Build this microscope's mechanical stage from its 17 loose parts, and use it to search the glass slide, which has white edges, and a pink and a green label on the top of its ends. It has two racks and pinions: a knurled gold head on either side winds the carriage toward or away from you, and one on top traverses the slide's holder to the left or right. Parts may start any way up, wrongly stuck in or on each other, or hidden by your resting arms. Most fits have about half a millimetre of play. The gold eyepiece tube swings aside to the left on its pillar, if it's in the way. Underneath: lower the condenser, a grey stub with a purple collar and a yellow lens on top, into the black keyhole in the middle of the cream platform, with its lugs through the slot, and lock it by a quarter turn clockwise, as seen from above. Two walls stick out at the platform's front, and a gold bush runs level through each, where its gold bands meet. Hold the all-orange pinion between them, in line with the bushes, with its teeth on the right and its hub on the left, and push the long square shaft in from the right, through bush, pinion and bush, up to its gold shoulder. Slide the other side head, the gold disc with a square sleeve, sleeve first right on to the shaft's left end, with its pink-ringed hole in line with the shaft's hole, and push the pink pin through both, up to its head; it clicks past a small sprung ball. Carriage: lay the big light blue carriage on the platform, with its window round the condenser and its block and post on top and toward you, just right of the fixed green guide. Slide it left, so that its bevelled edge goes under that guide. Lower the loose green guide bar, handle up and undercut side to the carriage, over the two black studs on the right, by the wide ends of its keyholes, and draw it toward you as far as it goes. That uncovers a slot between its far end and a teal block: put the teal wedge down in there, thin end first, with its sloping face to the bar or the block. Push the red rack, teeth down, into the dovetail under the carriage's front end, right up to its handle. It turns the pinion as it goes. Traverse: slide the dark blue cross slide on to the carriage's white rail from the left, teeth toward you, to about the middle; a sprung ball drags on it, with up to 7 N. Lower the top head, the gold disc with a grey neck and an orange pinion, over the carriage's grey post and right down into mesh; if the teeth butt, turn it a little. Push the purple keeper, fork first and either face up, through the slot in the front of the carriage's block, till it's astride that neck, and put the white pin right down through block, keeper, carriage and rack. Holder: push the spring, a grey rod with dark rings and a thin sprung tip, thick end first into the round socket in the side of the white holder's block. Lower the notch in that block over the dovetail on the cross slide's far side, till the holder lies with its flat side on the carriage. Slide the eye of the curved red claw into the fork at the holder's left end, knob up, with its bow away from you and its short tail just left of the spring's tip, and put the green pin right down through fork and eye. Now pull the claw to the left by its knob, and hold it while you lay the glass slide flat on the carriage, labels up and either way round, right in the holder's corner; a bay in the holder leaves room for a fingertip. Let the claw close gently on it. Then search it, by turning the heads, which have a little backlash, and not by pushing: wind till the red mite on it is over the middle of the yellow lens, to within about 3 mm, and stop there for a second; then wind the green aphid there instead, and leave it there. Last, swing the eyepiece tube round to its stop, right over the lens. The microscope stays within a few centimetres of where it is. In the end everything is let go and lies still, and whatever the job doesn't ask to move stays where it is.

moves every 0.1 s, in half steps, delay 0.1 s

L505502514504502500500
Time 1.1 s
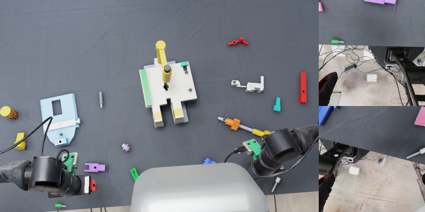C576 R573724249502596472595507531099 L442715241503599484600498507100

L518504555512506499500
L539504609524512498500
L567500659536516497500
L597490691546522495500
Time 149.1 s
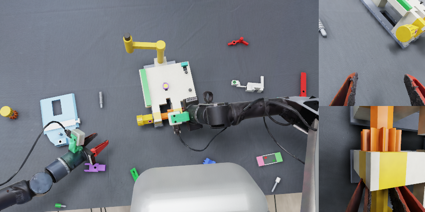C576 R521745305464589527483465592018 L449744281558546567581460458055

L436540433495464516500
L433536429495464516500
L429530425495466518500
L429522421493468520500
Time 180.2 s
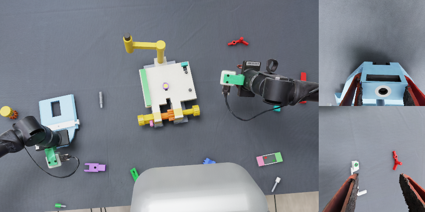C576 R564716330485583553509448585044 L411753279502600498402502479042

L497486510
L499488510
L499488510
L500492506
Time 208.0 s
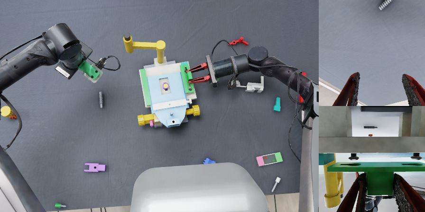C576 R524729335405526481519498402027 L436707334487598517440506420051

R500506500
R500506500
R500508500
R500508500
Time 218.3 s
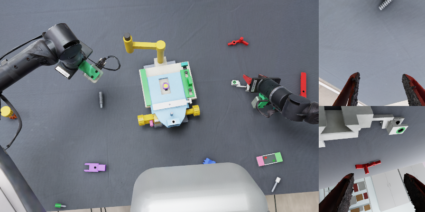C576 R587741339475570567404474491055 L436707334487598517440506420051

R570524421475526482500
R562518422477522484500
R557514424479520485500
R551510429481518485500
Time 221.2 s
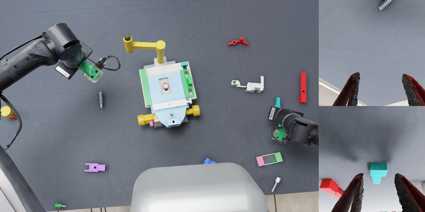C576 R612754311512588546403500524033 L436707334487598517440506420051

R501510510
R499510508
R499510508
R499508508
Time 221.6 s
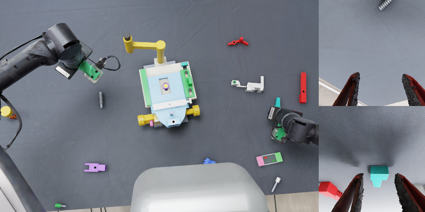C576 R612755311512588546403500524033 L436707334487598517440506420051

R501508508
R501506508
R501506508
R501506508
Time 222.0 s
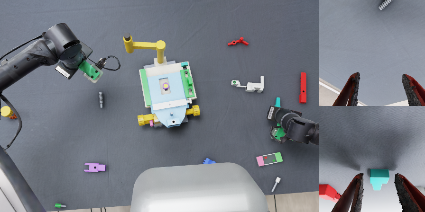C576 R612756312512588546403500524033 L436707334487598517440506420051

R499506508
R500508506
R499508508
R501506508
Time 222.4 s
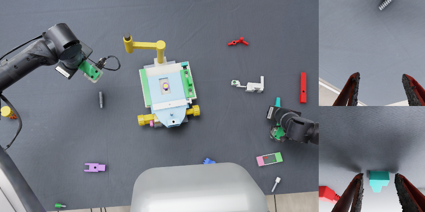C576 R612757312512588546403500524033 L436707334487598517440506420051

R501506508
R502506506
R502506506
R500504506
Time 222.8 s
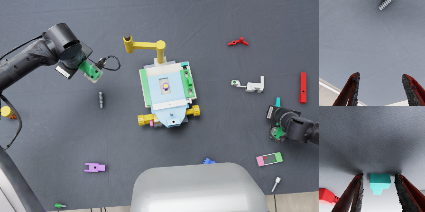C576 R612758313512588546403500524033 L436707334487598517440506420051

R500502506
R500502506
R502502506
R502502506
R500500502
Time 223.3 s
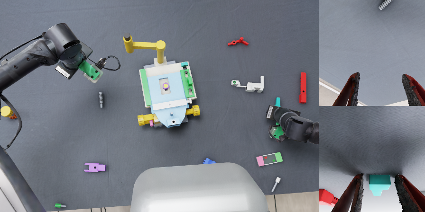C576 R612759313511588546403500524033 L436707334487598517440506420051

hold
hold
R500500500502500500466
R500500500502500500466
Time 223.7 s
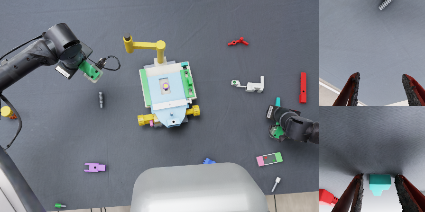C576 R612759314512587547403500524022 L436707334487598517440506420051

R498500500500500502478
R500500500500500502478
R500500500500500500478
R500488500
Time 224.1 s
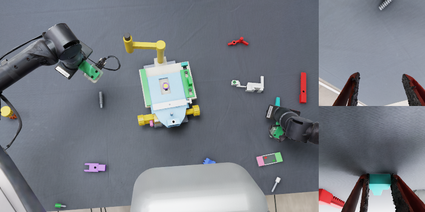C576 R612759314511587547403499524022 L436707334487598517440506420051

R502476500
R502468500
R506462504
R506464502
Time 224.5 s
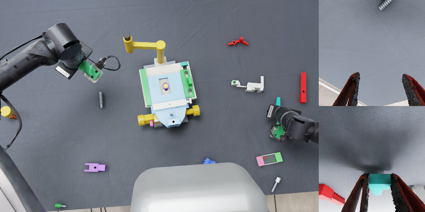C576 R612756313511588547403499524022 L436707334487598517440506420051

R504474502
R504486502
R502494502
R502494502
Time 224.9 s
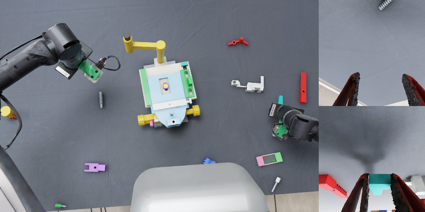C576 R612752313511588547403499524022 L436707334487598517440506420051

R502494502
R502496502
hold
hold
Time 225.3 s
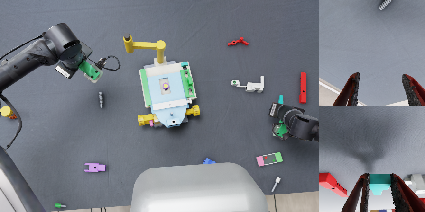C576 R612751314511587547403499524022 L436707334487598517440506420051

hold
R498498504500496500490
R487496519504488500490
R475492542510480499490
R461488565516468497490
R446480584522458498490
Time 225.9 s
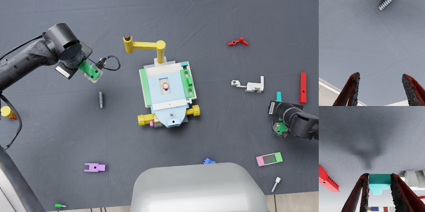C576 R609750318507586551401501513022 L436707334487598517440506420051

R435472596528450496490
R427464601535444490490
R419458601539440487490
R409450598541436483490
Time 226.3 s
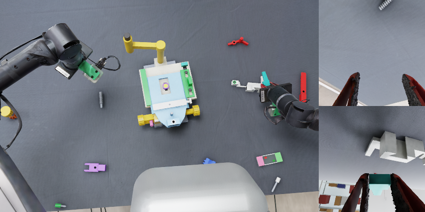C576 R597744337489573567403509475022 L436707334487598517440506420051

R405444592544432477490
R402440583548432473490
R401438571550434471490
R402442557550436469490
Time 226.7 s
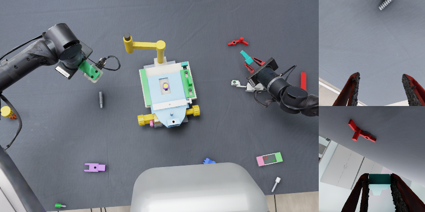C576 R578732354465554577430539441022 L436707334487598517440506420051

R405444545552440470490
R411450534550444469490
R420458523546448469490
R431464517542454473490
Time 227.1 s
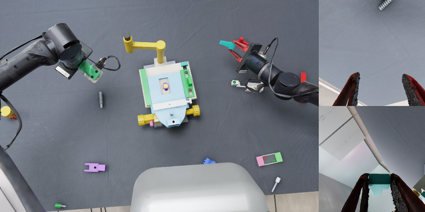C576 R560721362443537573471574440022 L436707334487598517440506420051

R441472512538462477490
R451480507531470480490
R464488503523476486490
R478494502513486493490
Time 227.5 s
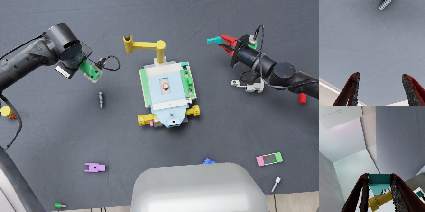C576 R550715363431530566498590457022 L436707334487598517440506420051

R492498503504496496490
hold
hold
hold
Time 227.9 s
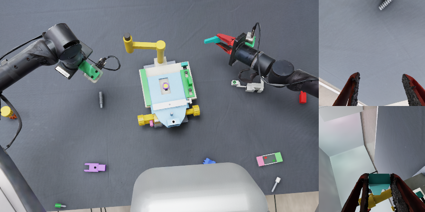C576 R548715363429529564502592461022 L436707334487598517440506420051

hold
R496500500502496498490
R490496499506492496490
R482494501513488493490
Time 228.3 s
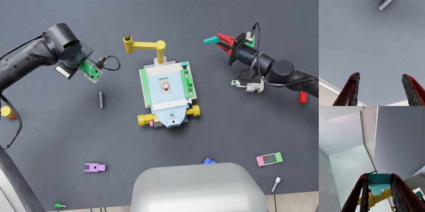C576 R547715363428529563504592462022 L436707334487598517440506420051

R474490498521480485490
R466486496527474482490
R462484495533470480490
R456482495540464477490
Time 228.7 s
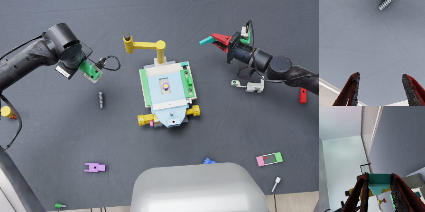C576 R542713362422527557518596479022 L436707334487598517440506420051

R455484491542462477490
R453484489546458475490
R453486485548456475490
R455488483552454476490
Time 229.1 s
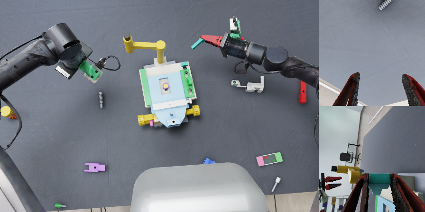C576 R534710360413527542536592517022 L436707334487598517440506420051

R457490481554452476490
R461492479554452476490
R465494478554452478490
R472496476554450480490
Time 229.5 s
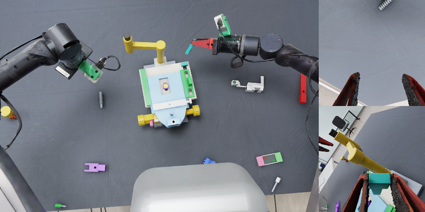C576 R526708355407531522537568563022 L436707334487598517440506420051

R477500478552452480490
R481500479547454483490
R485500479545454485490
R491502481541456487490
